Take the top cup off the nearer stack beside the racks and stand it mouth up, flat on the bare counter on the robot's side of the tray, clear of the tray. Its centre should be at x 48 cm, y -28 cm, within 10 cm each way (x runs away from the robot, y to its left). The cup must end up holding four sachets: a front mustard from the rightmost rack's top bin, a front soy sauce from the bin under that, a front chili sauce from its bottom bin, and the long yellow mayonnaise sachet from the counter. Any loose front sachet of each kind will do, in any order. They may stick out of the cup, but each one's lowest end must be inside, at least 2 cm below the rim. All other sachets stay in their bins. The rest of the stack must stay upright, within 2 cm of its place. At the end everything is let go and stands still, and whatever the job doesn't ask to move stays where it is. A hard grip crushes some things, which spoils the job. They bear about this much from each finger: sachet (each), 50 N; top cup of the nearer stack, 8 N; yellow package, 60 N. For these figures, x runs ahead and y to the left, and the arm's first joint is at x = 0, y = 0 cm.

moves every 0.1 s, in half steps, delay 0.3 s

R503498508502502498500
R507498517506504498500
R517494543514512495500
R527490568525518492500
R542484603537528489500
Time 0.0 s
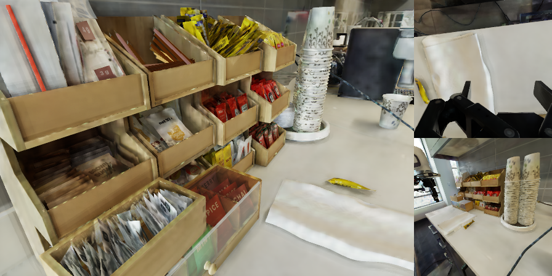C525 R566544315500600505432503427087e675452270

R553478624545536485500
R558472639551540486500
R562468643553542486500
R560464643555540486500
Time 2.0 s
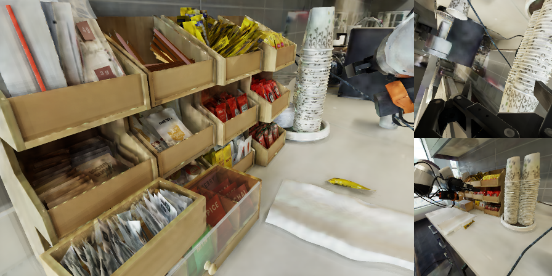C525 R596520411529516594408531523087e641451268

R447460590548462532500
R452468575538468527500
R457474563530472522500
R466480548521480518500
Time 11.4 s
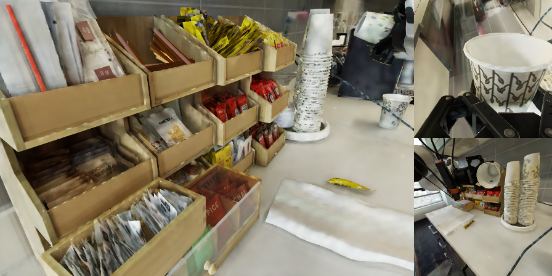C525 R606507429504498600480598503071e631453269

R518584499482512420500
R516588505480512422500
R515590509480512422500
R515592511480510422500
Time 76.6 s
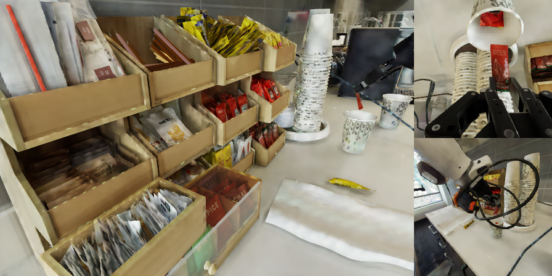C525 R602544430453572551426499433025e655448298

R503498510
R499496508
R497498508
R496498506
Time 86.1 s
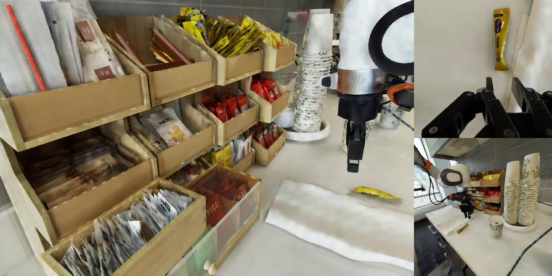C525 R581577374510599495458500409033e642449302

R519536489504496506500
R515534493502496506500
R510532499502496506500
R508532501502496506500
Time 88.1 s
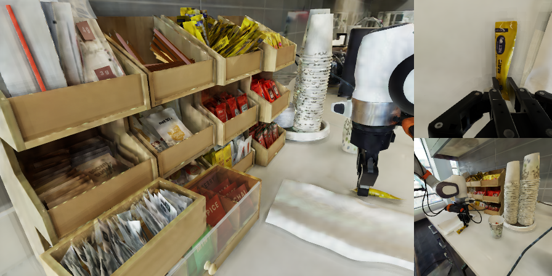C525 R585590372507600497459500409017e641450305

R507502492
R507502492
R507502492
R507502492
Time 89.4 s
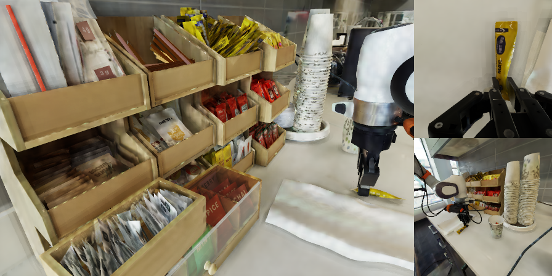C525 R585590371506600497460500408017e642450303

R502502496
R500502496
R500466496
R500430496
R504392506504504504490
R501360516507508511490
R503346538517518519490
R508346553524524526490
R514354561528528532490
R517364563528530534490
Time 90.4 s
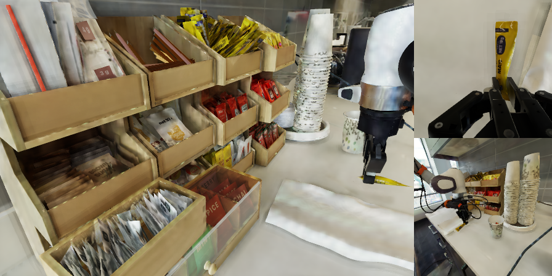C525 R587575376502600503456504410017e647448293

R521376570530532534490
R523384574532532534490
R522400580531534536490
R522410584531534536490
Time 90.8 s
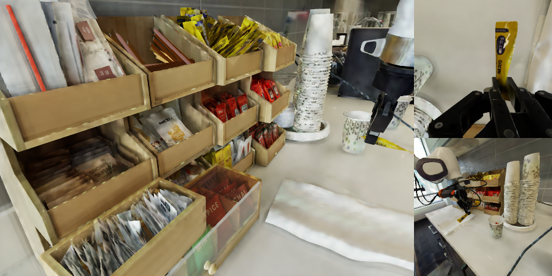C525 R590558385490598517445509417017e653448283

R524428588531536536490
R523440594531536536490
R525456600531536536490
R526468606529536536490
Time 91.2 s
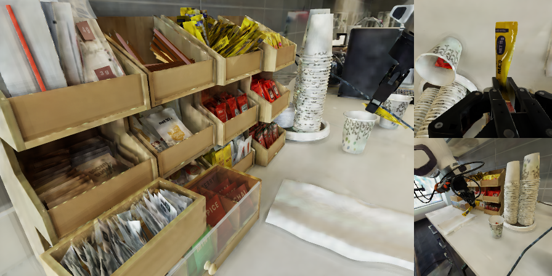C525 R594545398478591536432512428017e657448277

R528484614529536536490
R527496622530536534490
R519504618526530532490
R512508605522524526490e507502625
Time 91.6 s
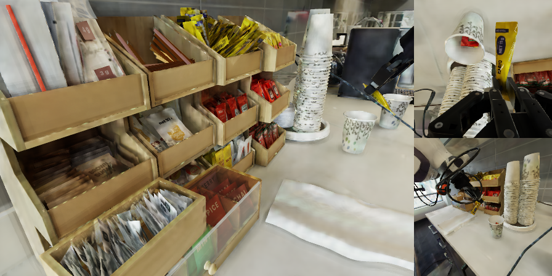C525 R599539412471578555418509443017e657448280

R502506582515518517490
R498496576515516515490
R497490574515514515490
R493486566513512513490
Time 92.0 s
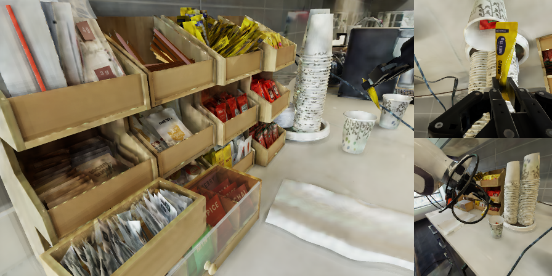C525 R604541425469567568411504455016e659448292

R492484556509510511490
R491482543507508509490
R487478535506506506490
R488478531504506504490
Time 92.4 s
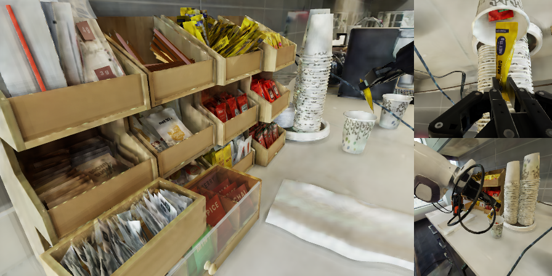C525 R606542431469561573408501460016e661449302

R488478527502504504490
R488478527502504504490
R488480525
R488484523
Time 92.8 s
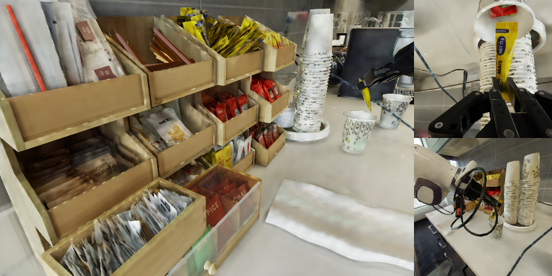C525 R606542432469560574408501461016e661449304

R493492516
R495500508
R500504502
R500504498
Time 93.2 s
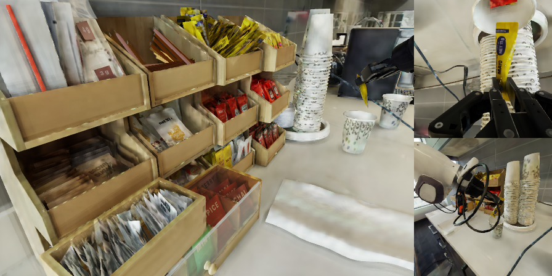C525 R605539435469558575407500462016e660449304

hold
hold
hold
hold
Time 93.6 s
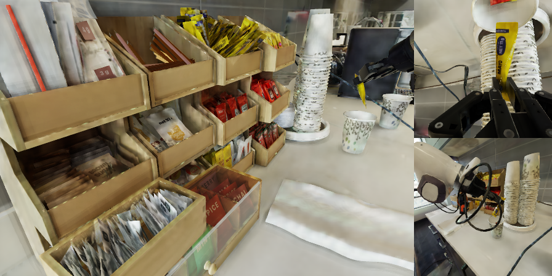C525 R604540436470559575407500463016e659449305

hold
hold
hold
hold
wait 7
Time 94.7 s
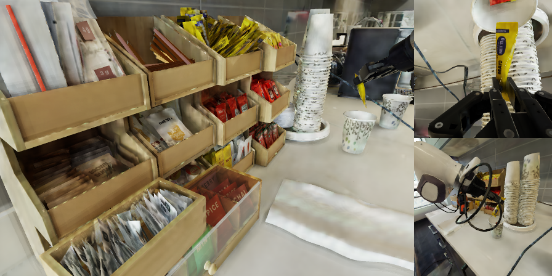C525 R604539436469559575407499462016e659449305

hold
R502532494
R505562490
R505562490
R505566492
R502558498506506498490
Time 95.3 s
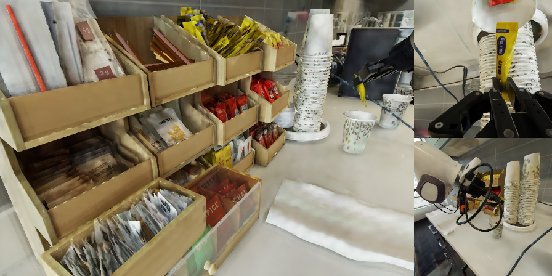C525 R605544434468560573408499460016e659450306

R502550504508506499490e348516525
R503544508506508496490
R505550510504508494490
R501546512504506494490
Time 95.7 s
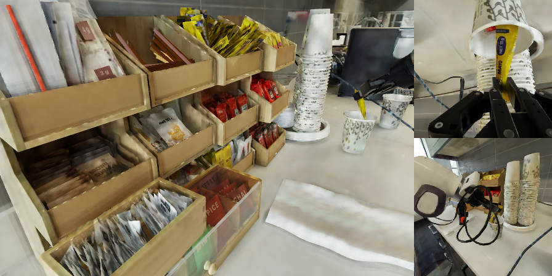C525 R605551431466559573409497459016e653451310

R497536514504504496490
R497530516504504498490
R497520518
R497516518
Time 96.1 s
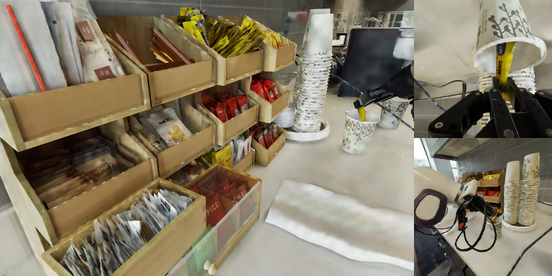C525 R606557430468560573408499461016e643452312

R495516518
R495516516
R495514516
R493512516
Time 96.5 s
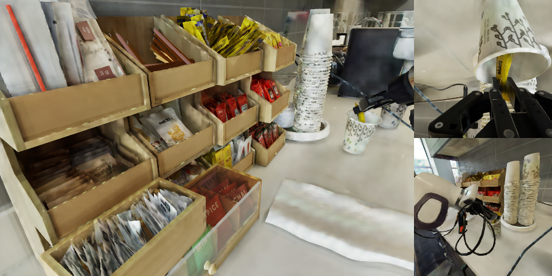C525 R606560430469560574408499462016e637453314

R493508516504500500514e477512518
R493504516504500500513e481512517
R495500518504502502513
R497496518506502500506
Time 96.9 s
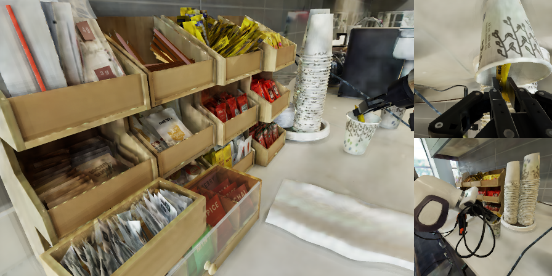C525 R606562430469560574408500462016e635454315

R497498516
R497502512
R497504508
R500502504
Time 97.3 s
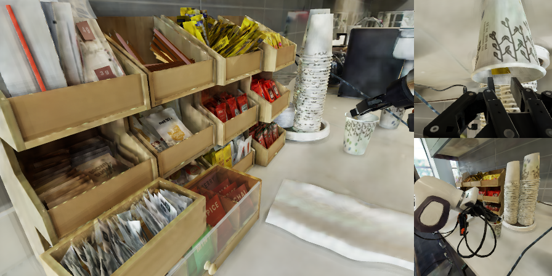C525 R606562431469559574408500462030e634455316

hold
hold
hold
hold
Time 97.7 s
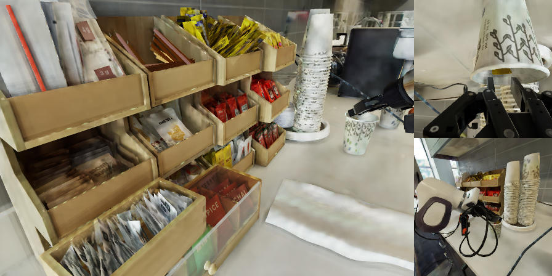C525 R605562432470559575407501462030e632456317

hold
hold
hold
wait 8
R502504496
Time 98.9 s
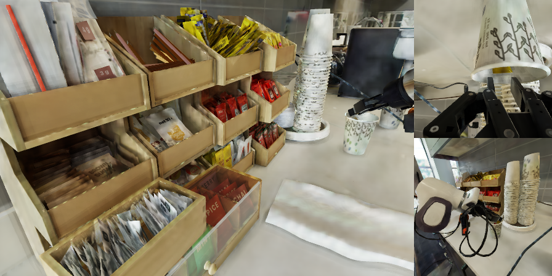C525 R605562433470558575407500463030e632456316

R500504496
R500504496
R503476492
R503448488
R505414480494498498500
R502392468490496499500
R503412462480494497500e679464409
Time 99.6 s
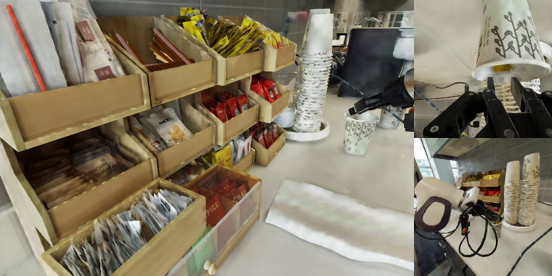C525 R606559433471558576407501464030e636454315

R491424453474488496500e629472405
R493424461478484496500e578478401
R494430469480486495500e529482402
R500448478479488490500e489488411
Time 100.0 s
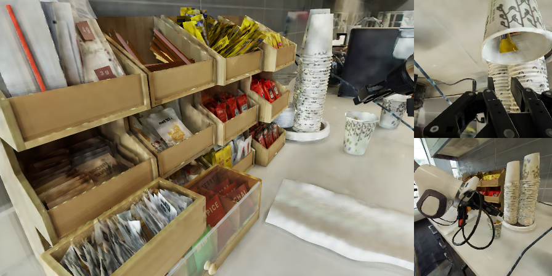C525 R607552431475564573405499468030e651450306

R501462484473490486500e460492419
R505482490473494482500e450496440
R509488491463496479500e449498454
R513490491456500477500
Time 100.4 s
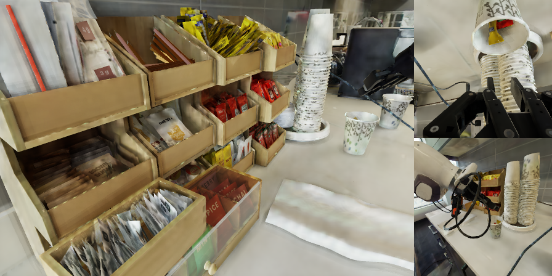C525 R606544427472570566407497463030e655448295

R515484493450502476500
R514486501465504483500
R507492509481504489500
R505504512490504493500
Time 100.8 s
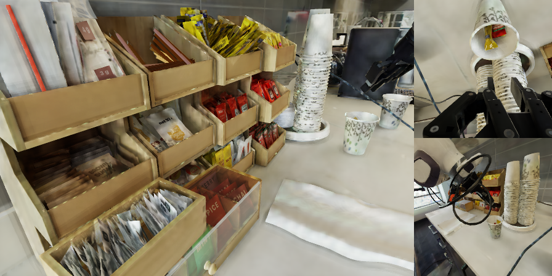C525 R607542424477583551408499460030e651447289

R503512510494504496500
R501514512494504498500
R501512514496504498500
R501510514
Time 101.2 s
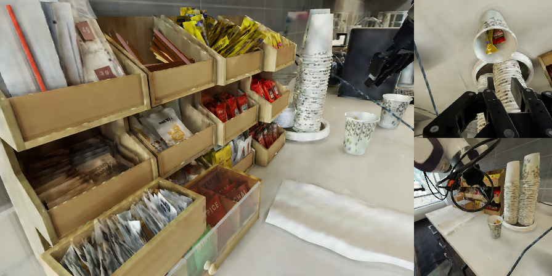C525 R608540423481587544408500461030e650447288

R499508514
R497506510
R498502506
hold
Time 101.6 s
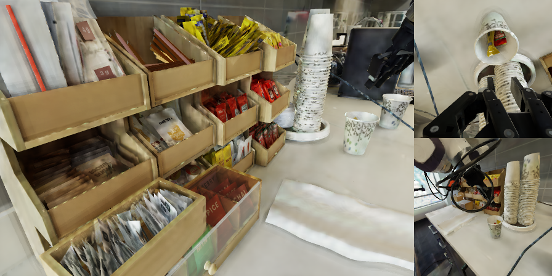C525 R608541424482588544407500462030e650447289

hold
hold
hold
hold
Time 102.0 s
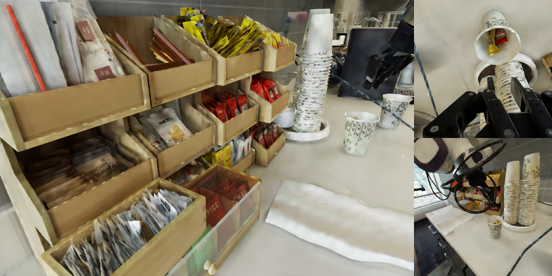C525 R608541425482588543407500462030e649448291

hold
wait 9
R500504498
R500504498
R500504498
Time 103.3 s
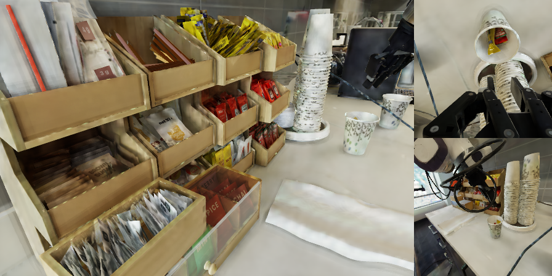C525 R608541425482588543407500462030e649448290

hold
hold
hold
hold
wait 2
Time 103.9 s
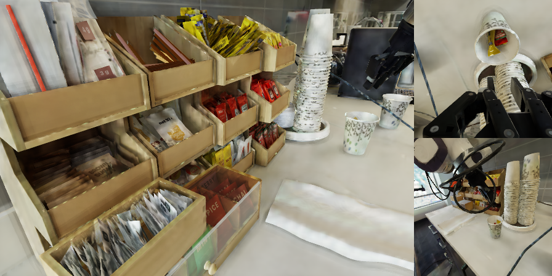C525 R608541425482588543407500462030e649448290

hold
hold
hold
hold
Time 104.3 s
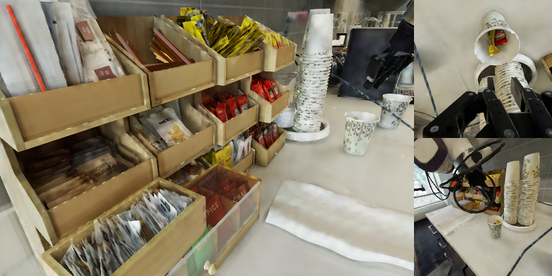C525 R608541425482588543407500462030e649448290

hold
hold
hold
hold
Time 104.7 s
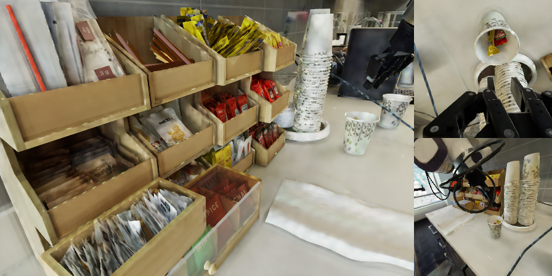C525 R608541425482588543407500462030e649448290

hold
hold
hold
hold
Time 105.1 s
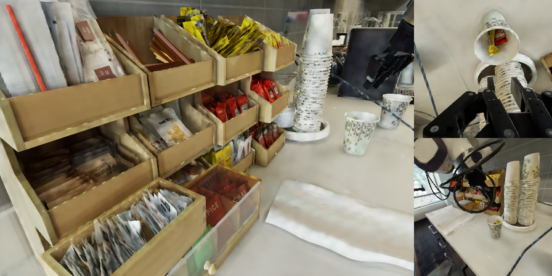C525 R608541425482588543407500462030e649448290

done
